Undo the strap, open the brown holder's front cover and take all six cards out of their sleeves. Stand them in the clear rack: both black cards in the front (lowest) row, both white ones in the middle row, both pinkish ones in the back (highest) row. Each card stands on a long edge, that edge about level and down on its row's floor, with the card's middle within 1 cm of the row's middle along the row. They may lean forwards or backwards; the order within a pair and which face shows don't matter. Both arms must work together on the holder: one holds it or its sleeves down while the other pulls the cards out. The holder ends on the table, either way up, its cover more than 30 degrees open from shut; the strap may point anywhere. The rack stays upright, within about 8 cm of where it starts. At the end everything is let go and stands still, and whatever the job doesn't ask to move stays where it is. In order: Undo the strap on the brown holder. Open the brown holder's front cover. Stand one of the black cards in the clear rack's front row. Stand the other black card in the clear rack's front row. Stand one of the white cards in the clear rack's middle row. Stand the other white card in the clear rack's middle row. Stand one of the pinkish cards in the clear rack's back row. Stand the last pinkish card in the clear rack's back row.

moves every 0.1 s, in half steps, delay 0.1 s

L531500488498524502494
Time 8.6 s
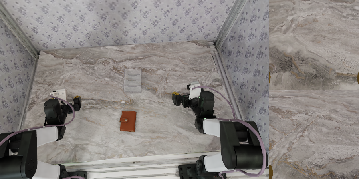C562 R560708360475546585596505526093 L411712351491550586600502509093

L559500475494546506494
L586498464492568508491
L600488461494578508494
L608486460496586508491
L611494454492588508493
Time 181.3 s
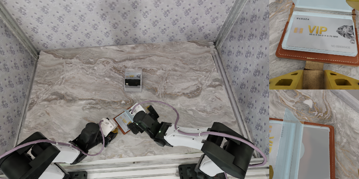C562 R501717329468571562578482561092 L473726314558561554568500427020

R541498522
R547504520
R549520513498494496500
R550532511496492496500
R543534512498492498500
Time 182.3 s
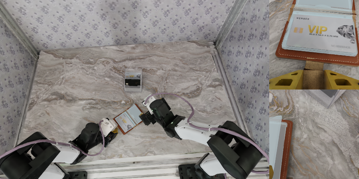C562 R516716339470571564580482558092 L473726314558561554568500427020

R483484481480524497500
R483498473472534495500
R490512465466542490500
R500524466463548488500
R508536462461552484500
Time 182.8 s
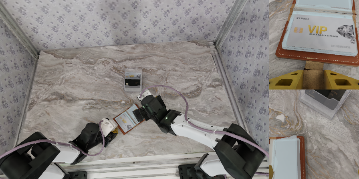C562 R509708339474575561587491549092 L473726314558561554568500427020

R510538460461554482500
R510534458461554482500
R512530459463552482500
R514530459463552480500
R516534459463552480500
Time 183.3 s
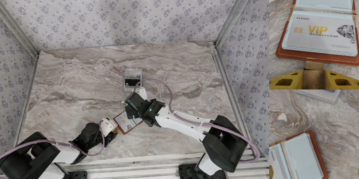C562 R503707336489586549597499524092 L473726314558561554568500427020

R514538459465552484500
R514542457469552486500
R512544457468552490500
R504546456468550494500
R502546458468550496500
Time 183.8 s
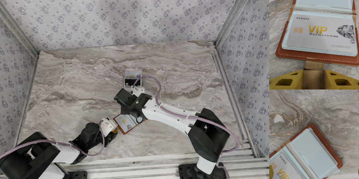C562 R500709335500593536599504490092 L473726314558561554568500427020

R498546456468550496500
R498546456468550496500
R498546456468550496500
R499548452466548496500
R499546452466548496500
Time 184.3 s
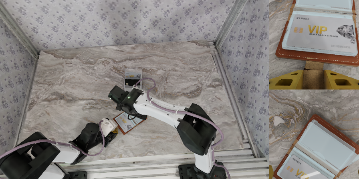C562 R495712334500597526593509464092 L473726314558561554568500427020

R499546452466550496500
R498546454466550496500
R508542456470536492500
R512542457470534490500
R514540459471532488500
